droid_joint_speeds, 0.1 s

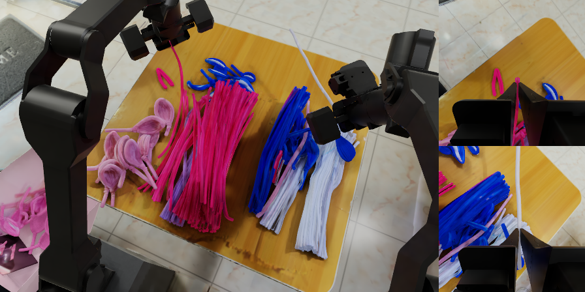R joints 7 117 94 -42 -11 -37, 481 -118 96, 39 24 -89, 70 -71 12, 1. L joints 5 128 116 -60 -12 -43, 505 286 108, 29 23 -93, 75 -66 7, 1. Camera 89 -14 626, 39 17 -91, 39 -92 0

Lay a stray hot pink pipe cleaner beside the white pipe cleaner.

[-0.06, 1.06, 1.53, -0.60, -0.20, -0.64, 1.00, 0.00, 0.00, 0.00, 0.00, 0.00, 0.00, 1.00]
